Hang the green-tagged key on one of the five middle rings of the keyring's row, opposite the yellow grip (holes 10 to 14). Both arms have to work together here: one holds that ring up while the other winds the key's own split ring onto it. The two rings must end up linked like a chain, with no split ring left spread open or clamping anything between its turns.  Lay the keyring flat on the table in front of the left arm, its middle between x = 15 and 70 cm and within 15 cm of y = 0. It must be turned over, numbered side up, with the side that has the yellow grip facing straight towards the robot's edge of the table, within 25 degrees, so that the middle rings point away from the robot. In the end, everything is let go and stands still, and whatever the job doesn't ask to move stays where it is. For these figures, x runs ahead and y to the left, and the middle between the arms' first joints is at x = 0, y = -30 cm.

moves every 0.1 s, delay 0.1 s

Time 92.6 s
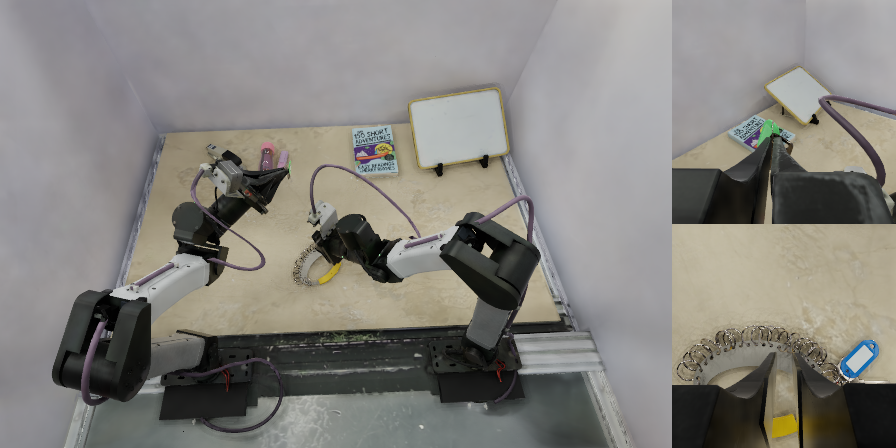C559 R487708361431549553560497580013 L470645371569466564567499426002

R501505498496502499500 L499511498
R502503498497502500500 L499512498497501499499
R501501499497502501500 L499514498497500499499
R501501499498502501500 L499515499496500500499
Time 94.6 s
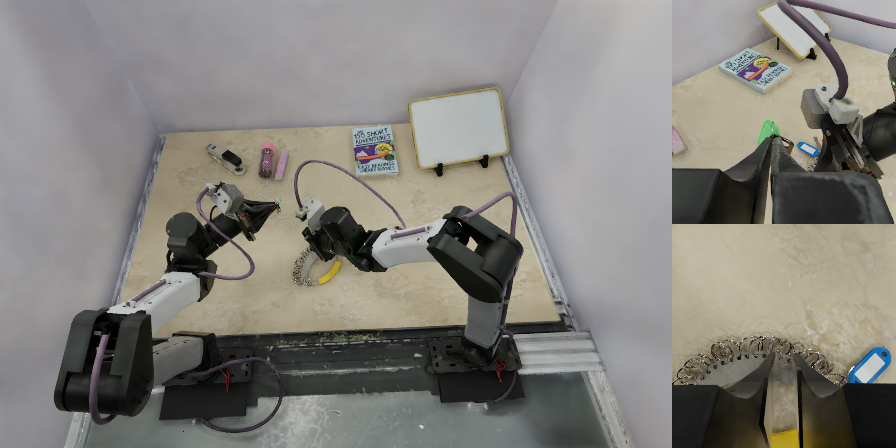C559 R483712363437559550562499579013 L461672364575497566566495425002

R498503505 L492551481488507518499
R497502505 L493549482488507517499
R498500505 L494549483490506513499
R499500504 L496543485493506510499
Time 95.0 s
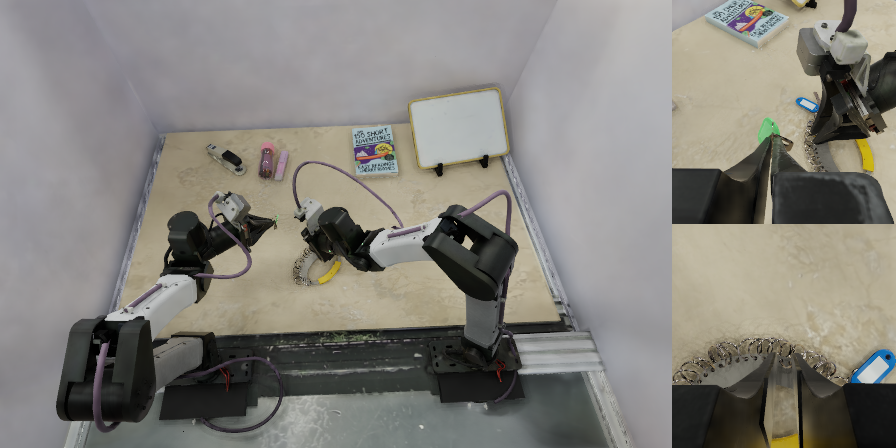C559 R482713364437559550562499579013 L458685360576515563564496423002

R500500503 L497539487496505507499
R500500503 L499531490497505505499
R500500503 L501522493499505503499
R500500503 L502513497503505502499
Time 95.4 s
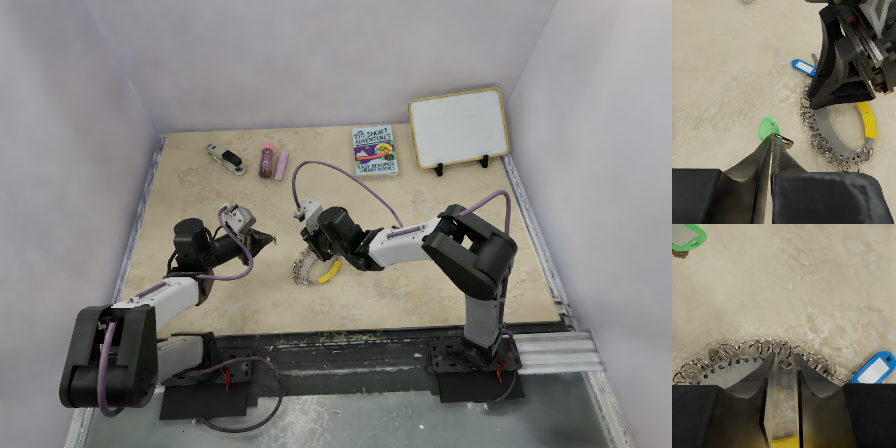C559 R482713364437559550562499579013 L457697357576524561564493423002

R500500503 L503509498504505501499
R501500503 L504508498504504500499
L504506498504504500499
L504504499505504500499
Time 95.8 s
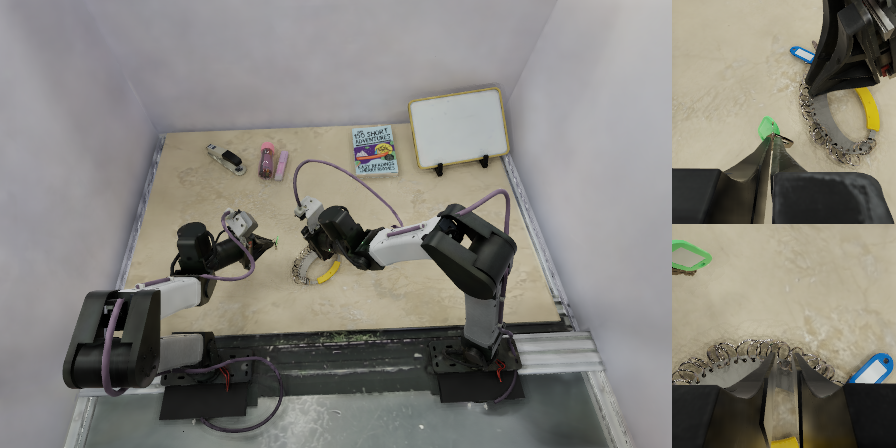C559 R483714365437559550562500578013 L457701356576525560563493423002

L504504499504504500499
R499499499 L504504499504504500499
L504502499504504500499
L504499499504504500499
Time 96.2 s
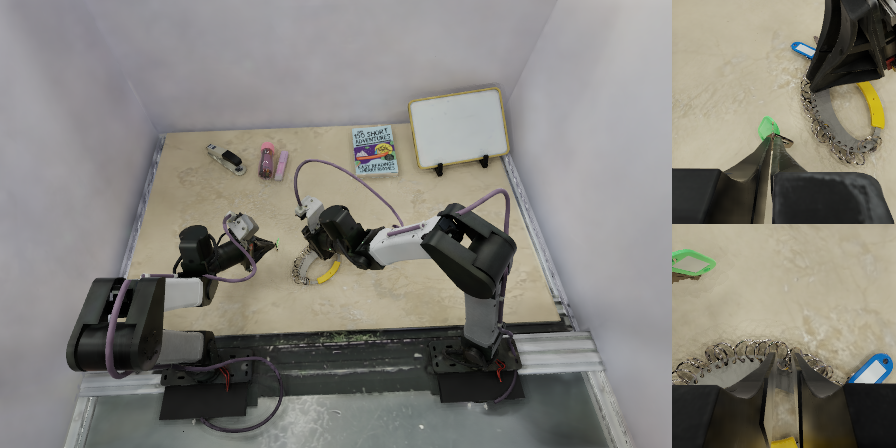C559 R482713365436559550562500579013 L457704356576525560563493423002

L503496499504504500499
L503496498503504500499
L504497497503504500499
L504498497502504501499
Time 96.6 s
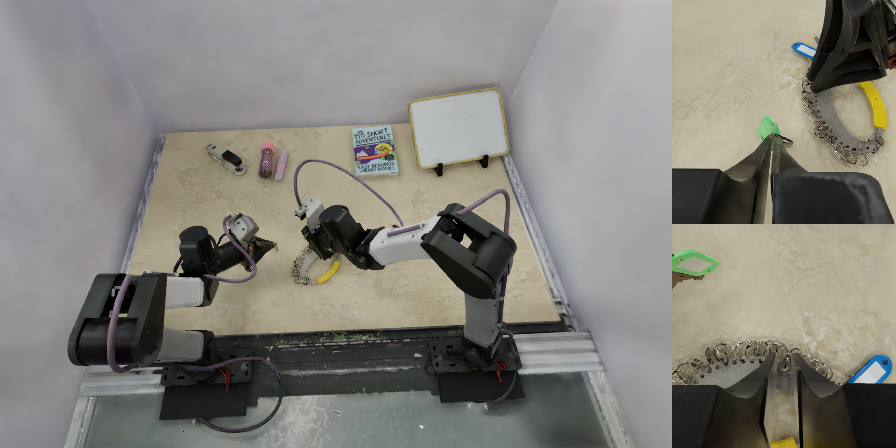C559 R482713365436558550562500579013 L457703357576524560563494423002

L503498498502503501499
L503499498
L502499498
hold
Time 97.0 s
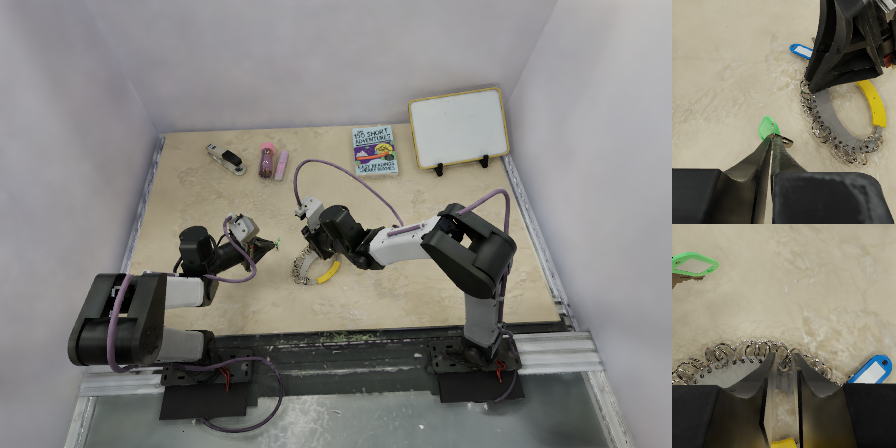C559 R482713365436558550562500579013 L457703356577523559561496421002

hold
R500501499
R499502499
R499502499
